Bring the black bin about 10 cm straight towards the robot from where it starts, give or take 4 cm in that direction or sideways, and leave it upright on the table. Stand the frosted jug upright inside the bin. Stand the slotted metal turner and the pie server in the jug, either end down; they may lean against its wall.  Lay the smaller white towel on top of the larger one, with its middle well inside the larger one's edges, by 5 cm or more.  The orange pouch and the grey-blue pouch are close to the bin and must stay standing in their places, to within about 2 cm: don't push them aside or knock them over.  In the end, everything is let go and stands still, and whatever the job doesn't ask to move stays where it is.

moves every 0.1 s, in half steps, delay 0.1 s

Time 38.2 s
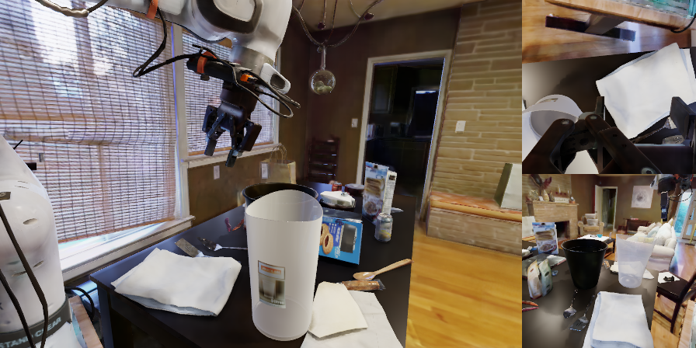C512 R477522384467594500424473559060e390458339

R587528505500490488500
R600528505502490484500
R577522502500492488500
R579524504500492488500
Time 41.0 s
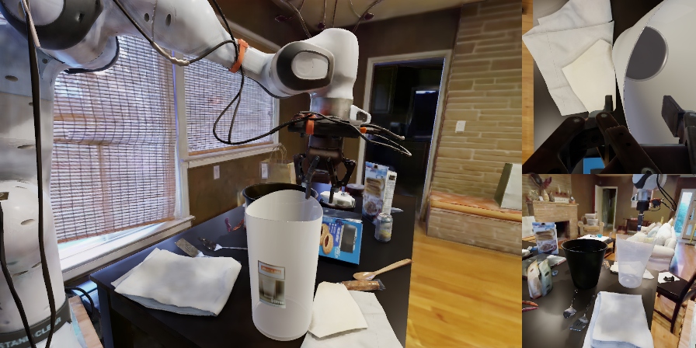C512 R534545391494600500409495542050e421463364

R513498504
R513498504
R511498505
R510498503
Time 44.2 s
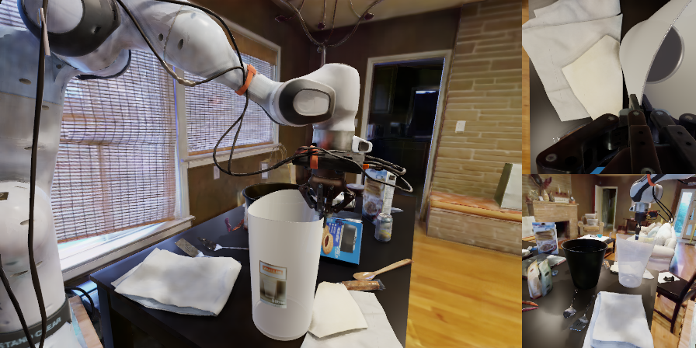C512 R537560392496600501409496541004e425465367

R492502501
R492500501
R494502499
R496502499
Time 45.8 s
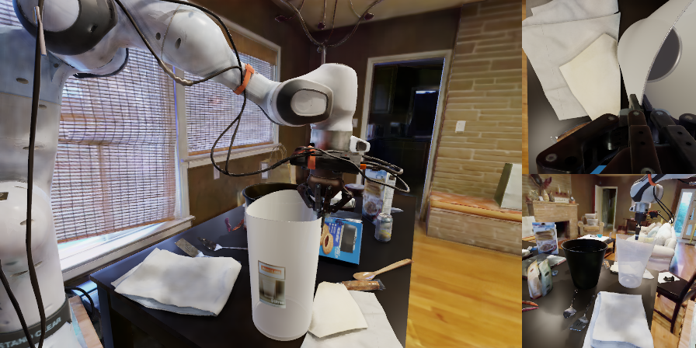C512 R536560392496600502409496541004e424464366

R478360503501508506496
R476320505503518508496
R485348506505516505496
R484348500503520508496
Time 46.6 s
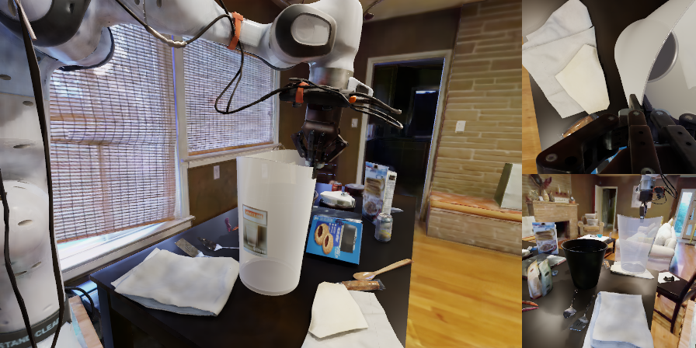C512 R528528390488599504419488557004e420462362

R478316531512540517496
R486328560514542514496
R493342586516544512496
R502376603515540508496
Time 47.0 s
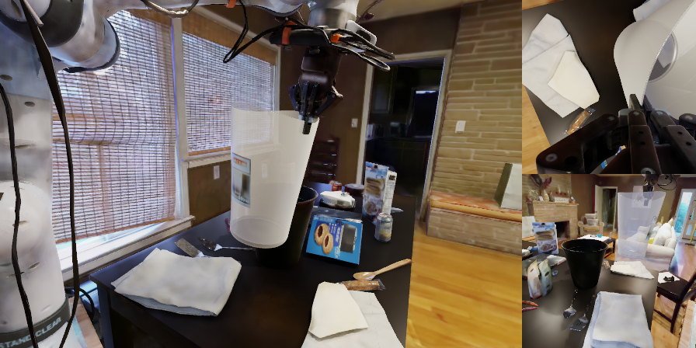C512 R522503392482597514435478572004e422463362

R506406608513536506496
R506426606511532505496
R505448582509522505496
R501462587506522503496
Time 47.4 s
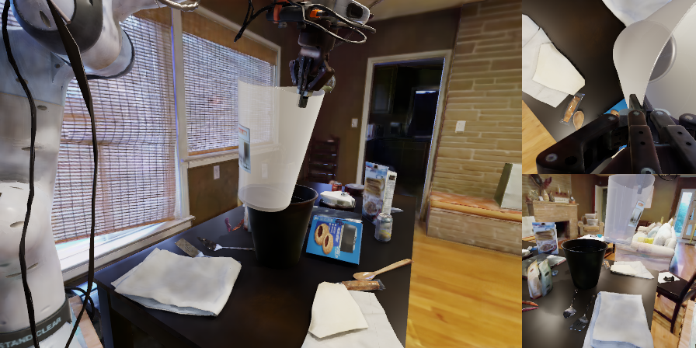C512 R523490405484596524451471583004e427465365

R497470595508524501496
R495474612508528501496
R494488624508530497496
R490504624508530497496
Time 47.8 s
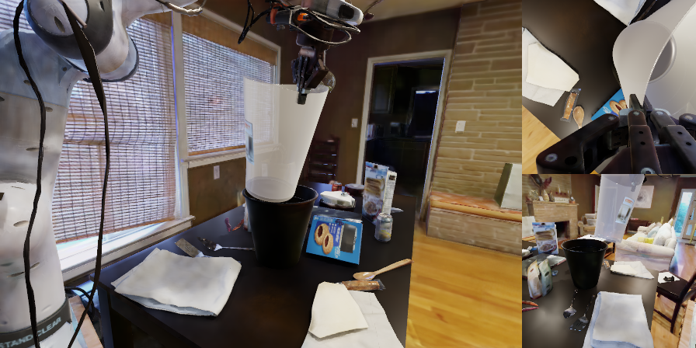C512 R523488415486595527465470589004e427466367

R488518621508532497496
R481512585506522499496
R475520570502520498496
R474528562500522498496
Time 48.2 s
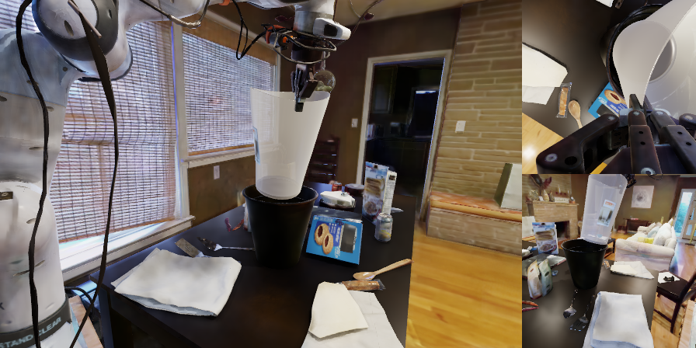C512 R524493431492595529479469593004e425465370

R473540568499526496496
R471530558500520498496
R469538555498520498496
R468544551496520499496
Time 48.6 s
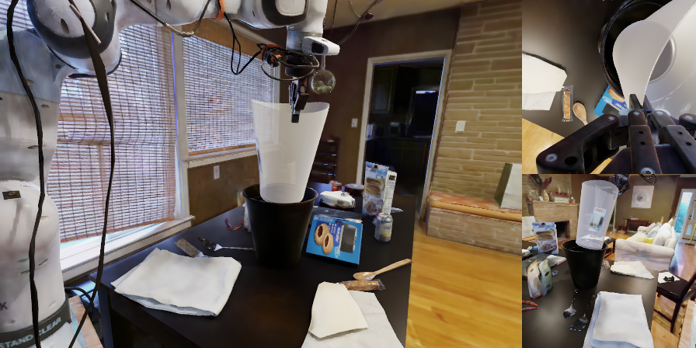C512 R523501439496596527491472596004e421464371

R470554550496524497496
R473540542498518498496
R471544540496518499496
R471546536494520499496
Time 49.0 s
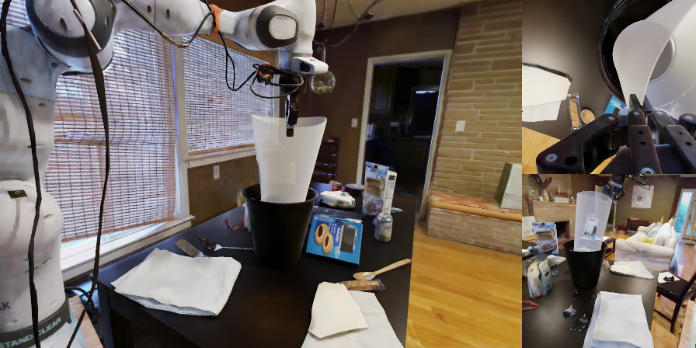C512 R521511445498597523502477597004e418463371

R471554538492522497496
R474540532496518497496
R474544532494518497496
R476546529494518499496
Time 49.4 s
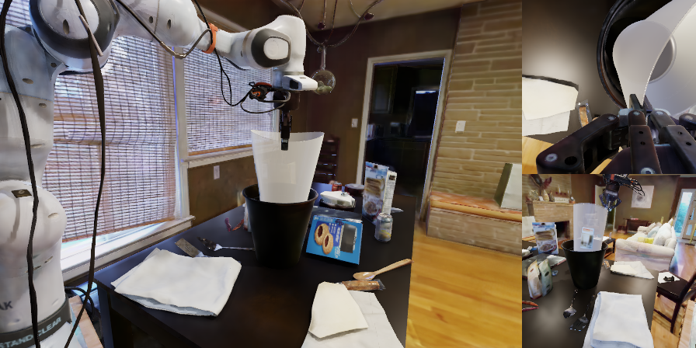C512 R518522449500598517512483598004e417463372

R476554529492522499496
R481540527496516499496
R484546530494518497496
R488552534494520497496
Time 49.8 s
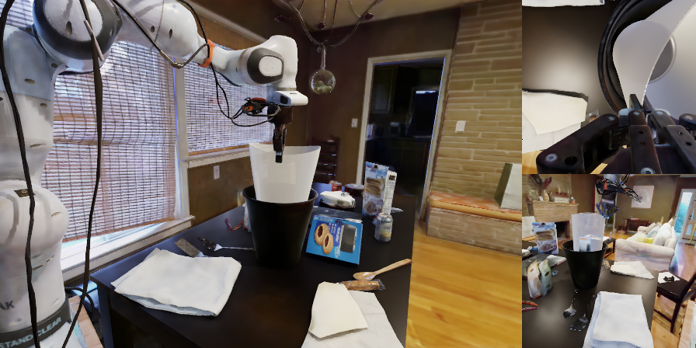C512 R514533452500599512522488597004e416463374

R491564538492522497496
R497550535494518497496
R502552530496514497496
R507546525497510496496
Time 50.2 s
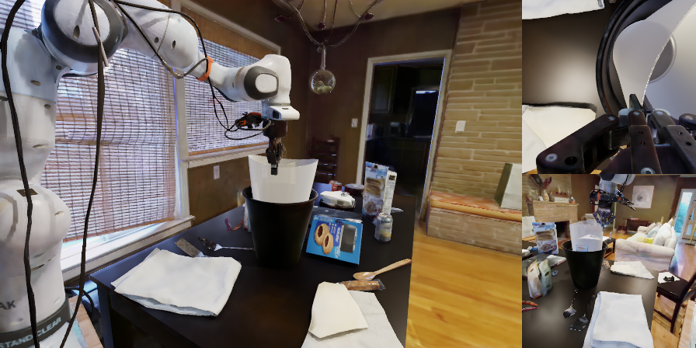C512 R511544456500600508531493595004e416464376

R509542521499508496496
R509538519499506496496
R506530517
R506520517
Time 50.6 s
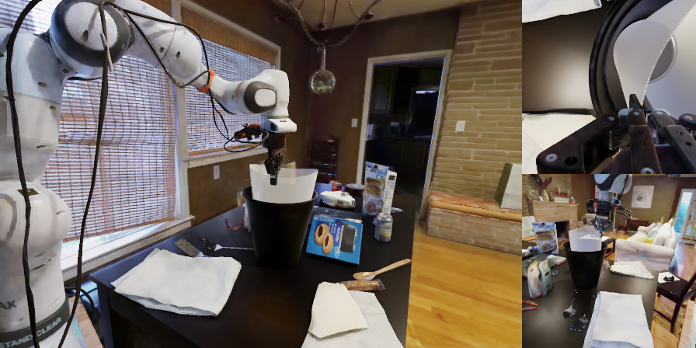C512 R511553457501600506535494593004e417465379

R506512515
R508506513
R508504513
R508504513
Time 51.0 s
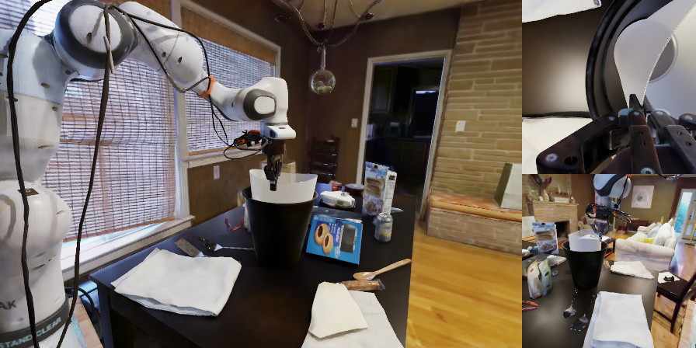C512 R511557458502600506536494593004e417466380

R508504513
R506502513
R506502513
R506502513500502498526
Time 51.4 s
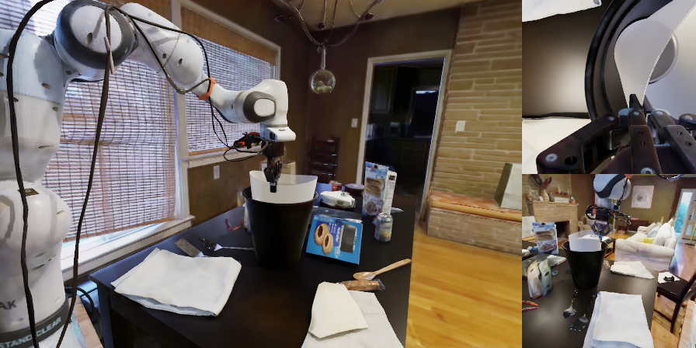C512 R511558458502600506536494593004e417466380

R506502513500502498526
R506502513500502498523
R508500513500500498513
R508498513
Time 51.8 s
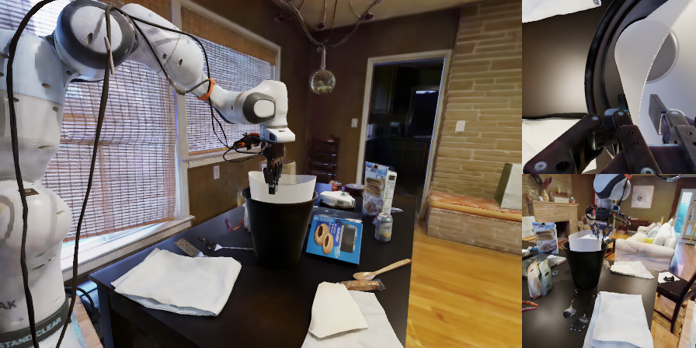C512 R511559458502600506536494593029e417466381

R508496511
R507496509
R509496505
R508496501
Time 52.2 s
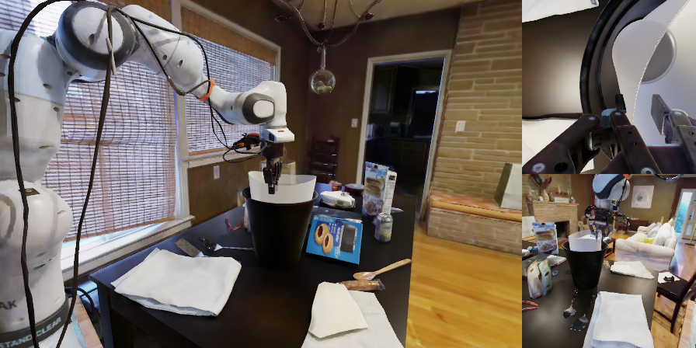C512 R511559459503600506536493593031e417466381

R506498499
hold
hold
R496500501
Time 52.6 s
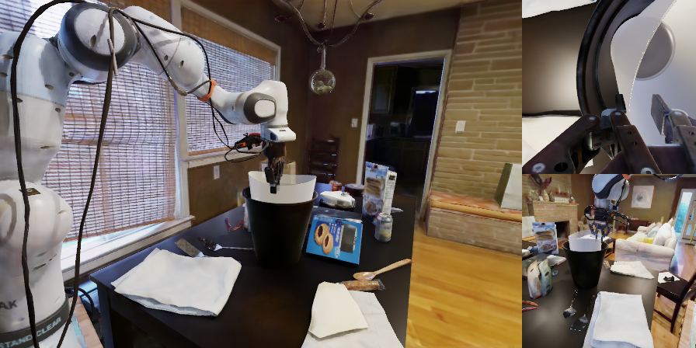C512 R512559459504600506536493593031e418466382

R494500499
R494498499
R496498499
R496498499
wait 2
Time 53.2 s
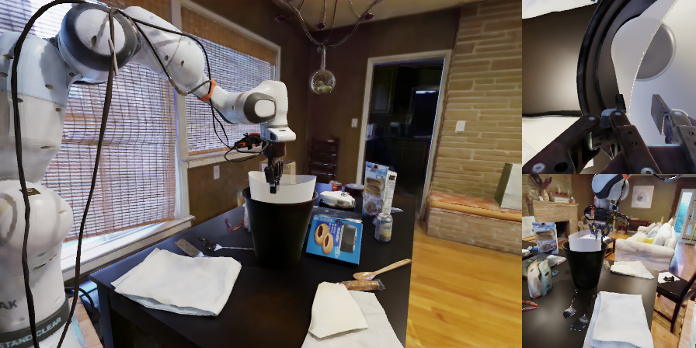C512 R512559459503600505536494593031e418466382

hold
R488460504500500500540
R477420507498500500540
R455416522492500499540
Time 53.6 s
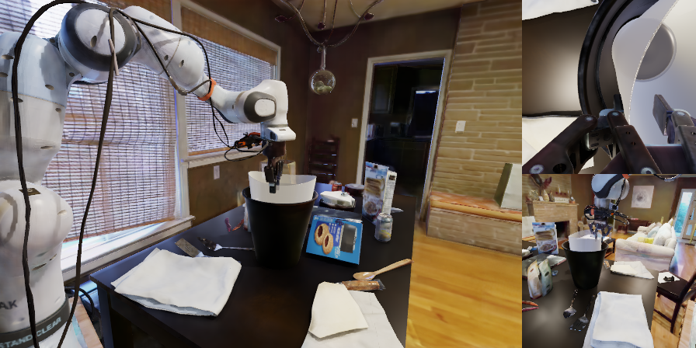C512 R511557460503600505536494593039e417466382

R435424531487500496540
R424444536483500492531
R443470526485500492522
R443480524485500492512
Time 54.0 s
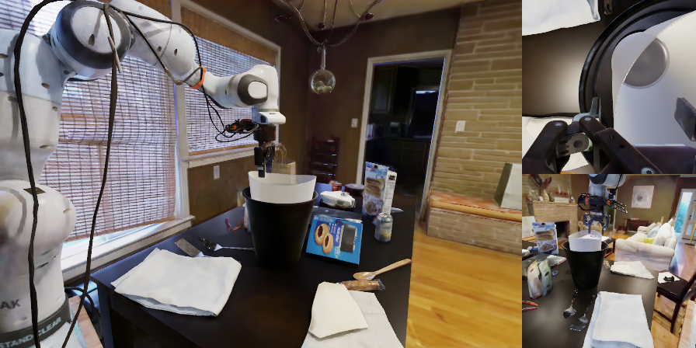C512 R502546465502600501535498594077e415465382

R442482522485500490500
R433478525482500488500
R448480519487500490500
R440486522487498490500
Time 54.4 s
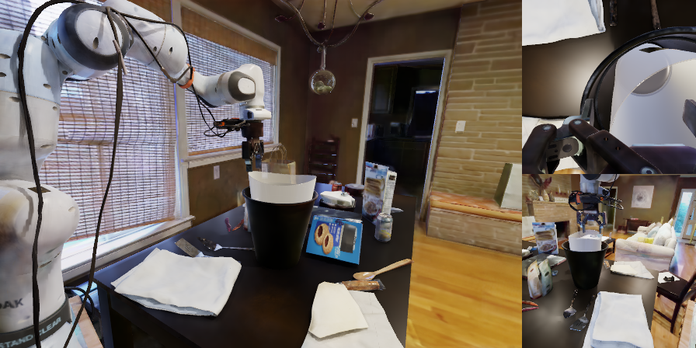C512 R493545471504600494534504594084e412465383

R438496520486498488500
R428502524484498486500
R446502515488500487500
R445516513490500485500
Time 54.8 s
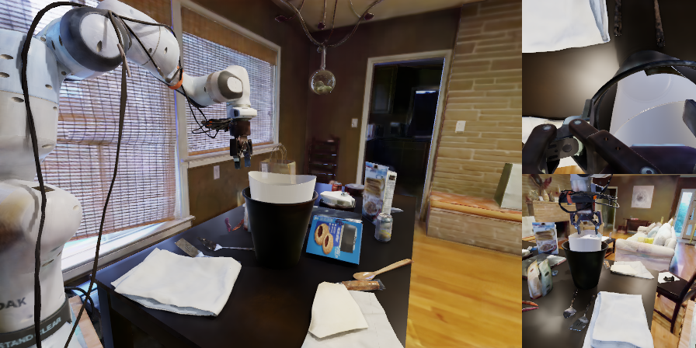C512 R482544475508599488533509594084e409465385

R447532509490500483500
R439548510489498481500
R452542506492498485500
R453550508496498482500
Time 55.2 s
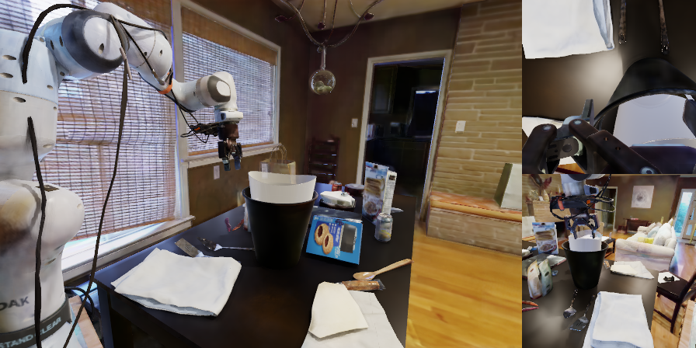C512 R473548478513598482534513593084e407465386

R457556508498498482500
R451566511497496480500
R461552507498496484500
R459556508500496482500
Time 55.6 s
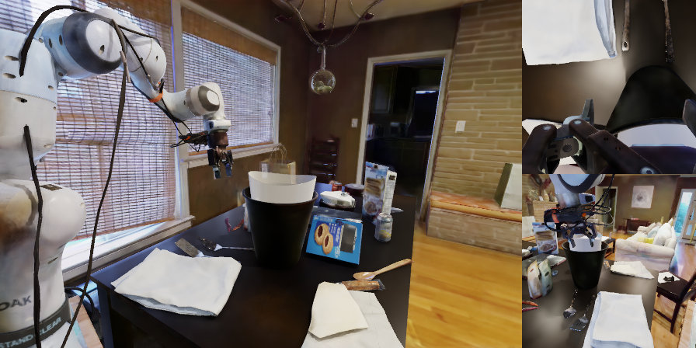C512 R465555480518596479534514593084e404465387

R457560508501496480500
R451570509501494480500
R460556505502494484500
R456558506502494484500
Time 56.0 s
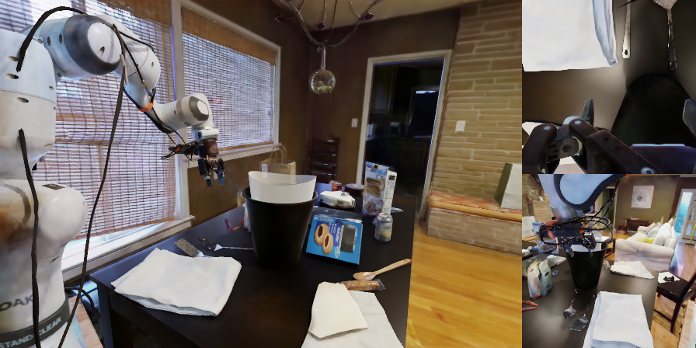C512 R458564481524594477534514593084e402465388

R455560508504494481500
R449568509505494479500
R459554508504494483500
R454558506504492483500
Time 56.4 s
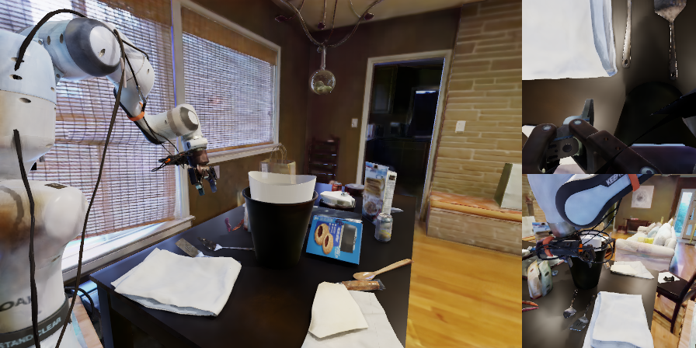C512 R451572482531592477534512593084e400466389

R453560508506492481500
R447568509505492479500
R457556508506492485500
R453558508506492485500
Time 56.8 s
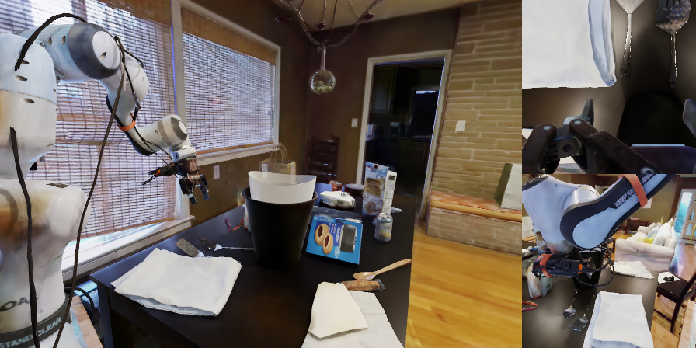C512 R443580482538590477533510594084e397467392

R451560511506492483500
R445568511506492481500
R455556510504492485500
R451560513504492487500
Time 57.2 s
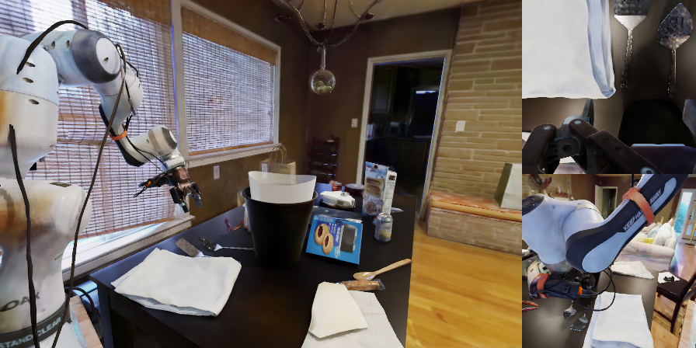C512 R436588483545587478532507594084e395469395

R449562513506492485500
R448566515506492485500
R453556512506492487500
R457552512505492489500
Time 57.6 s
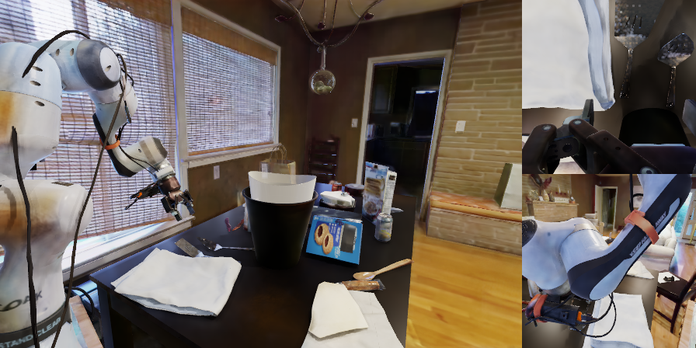C512 R429596484551583479531505595084e391472400

R465544513505492489500
R470540514505492491500
R472536516507492493500
R474530518507492493500
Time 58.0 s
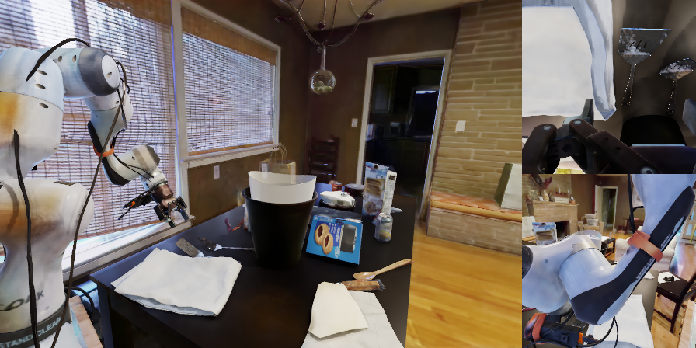C512 R423602484555581479530504595084e388474403

R478526517505492495500
R480522517505494495500
R482522517505494495500
R482522517505494495500
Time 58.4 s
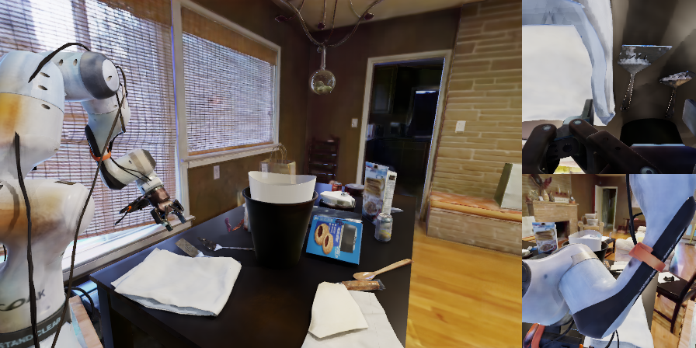C512 R421605484557580480530503595084e387476405

R482522515503492496500
R486518514504492497500
R490512513504494497500
R492508513504494499500
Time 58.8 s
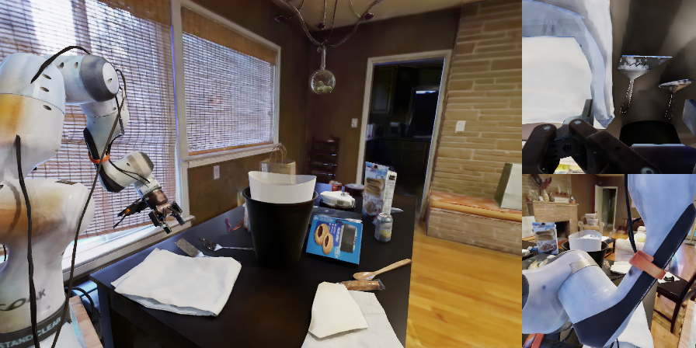C512 R419608484558579480529502596084e386477406

R494506513504494499500
R493506511504494499500
R493506511504494499500
R493506509504496499500
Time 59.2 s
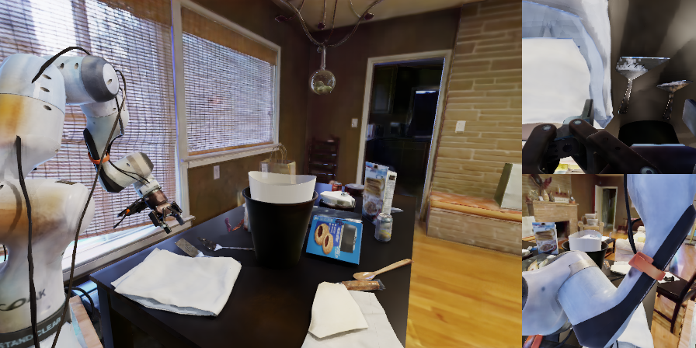C512 R419608485559578481529502596084e386478407

R497506506
R500504502
R502502500
R504502499
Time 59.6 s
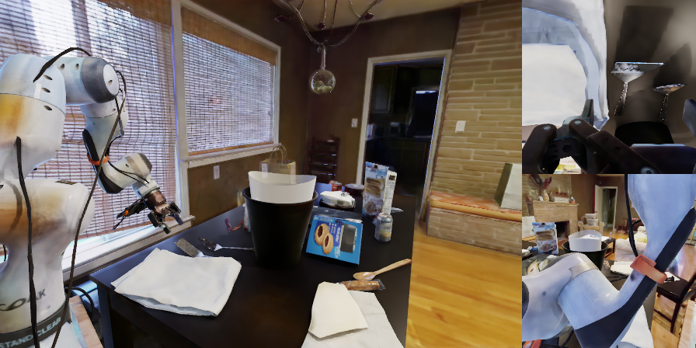C512 R418608486560578483527500596084e385478407

hold
hold
hold
hold
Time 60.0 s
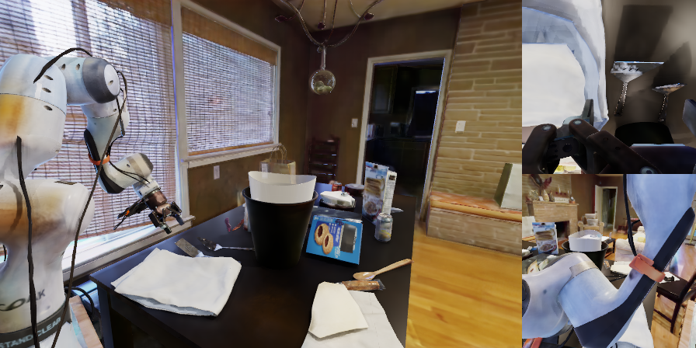C512 R418609486559579483527500596084e386478407

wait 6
R508522499496500484500
R514540500492502473500
R514542500490502471500
R513546506490504467500
R514538514492504467500
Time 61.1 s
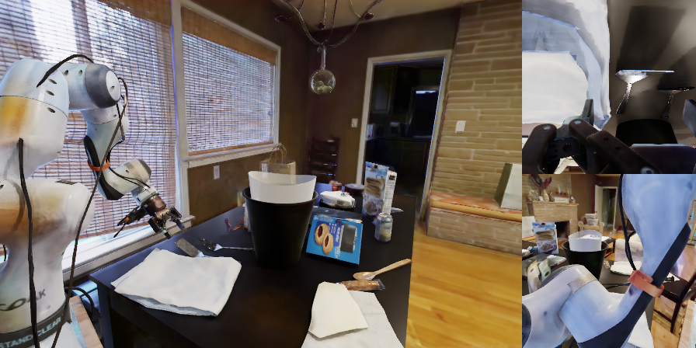C512 R420614484565573481527501596084e384482411

R517530518492504469500
R517524520492504471500
R517516518495502474500
R513510519496502482500
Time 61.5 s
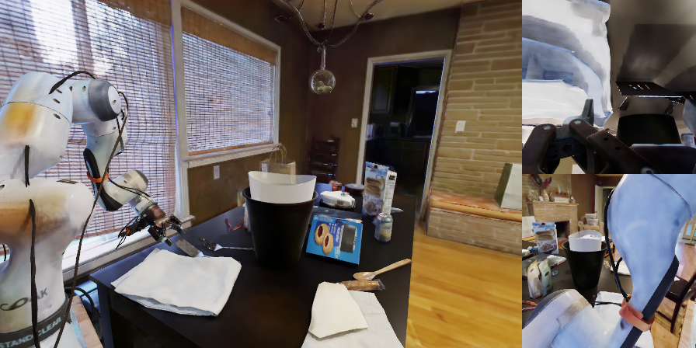C512 R421620484573564477529501596084e380490417

R510508515498502486500
R508504513499502490500
R508502511499500492500
R505500509499500492500
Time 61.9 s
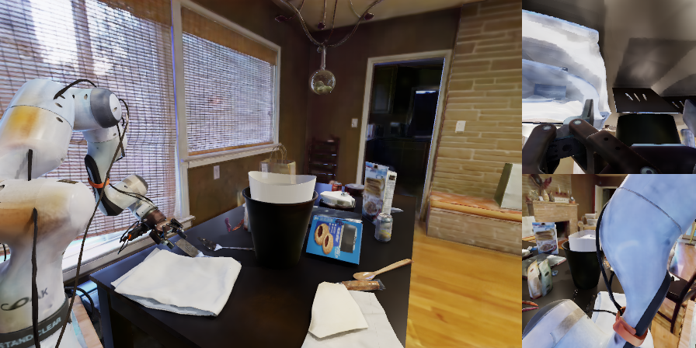C512 R422623485575561476529501596084e378494420

R505500509499500492500e474518505
R503498510499500492460e474516503
R501496510499500494460
R497496508499500496460
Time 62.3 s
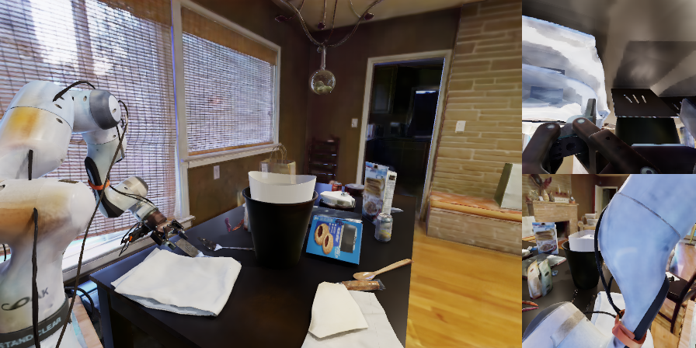C512 R422624485577560477529501596075e377495420

R499496506500502498460
R499496506500502498460
R501496506500502498460
R499496506500502498460
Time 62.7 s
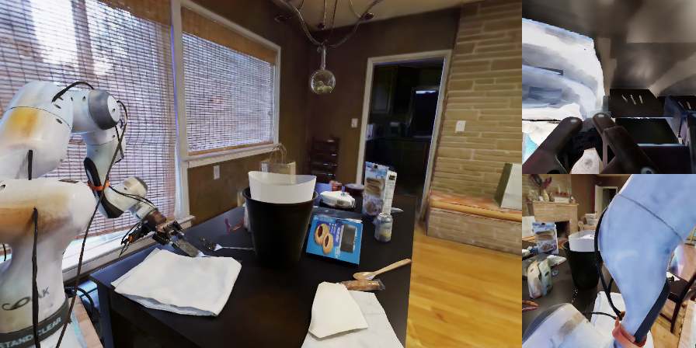C512 R423624486577559477528500596054e376496420

R496498503500502498460
R496498501
hold
hold
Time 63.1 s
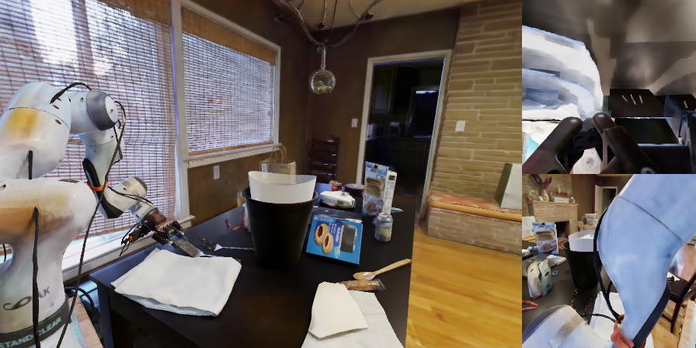C512 R422624487578559477529499596054e375497421

R503496496
R503496496
R502496498
hold
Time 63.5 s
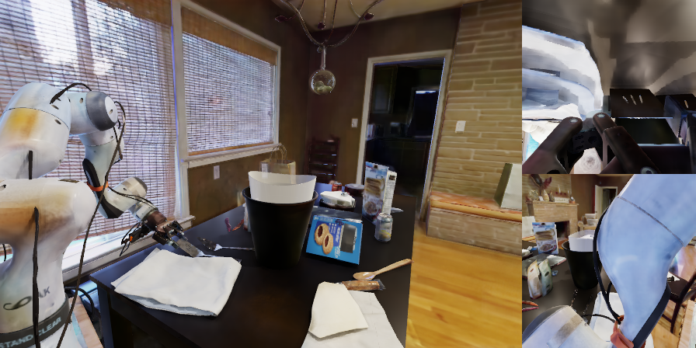C512 R422624487578558477529499596054e375497421

hold
hold
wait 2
R504464501502504502490
R512428502506510499490
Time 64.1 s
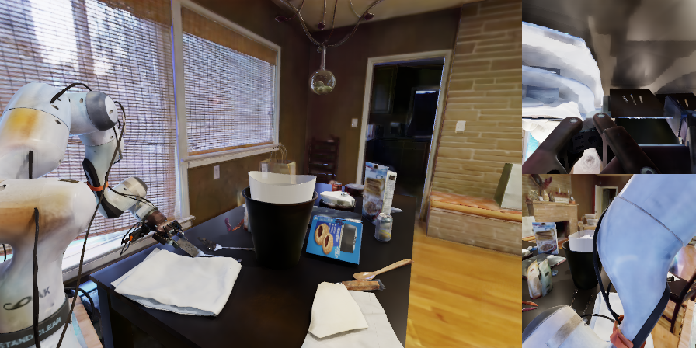C512 R422623487578558476529500596054e375496420

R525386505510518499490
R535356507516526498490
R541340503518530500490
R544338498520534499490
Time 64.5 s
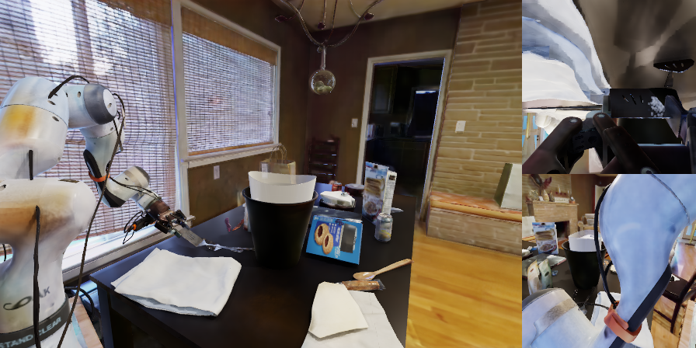C512 R426609488577557471538495592054e377491417

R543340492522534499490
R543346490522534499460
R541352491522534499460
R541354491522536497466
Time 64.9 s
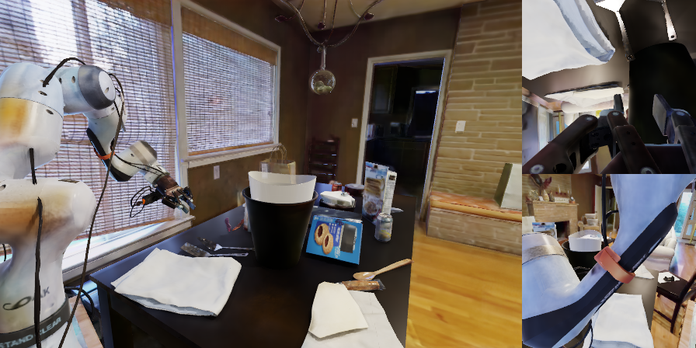C512 R433584488573558464553486584031e380483411

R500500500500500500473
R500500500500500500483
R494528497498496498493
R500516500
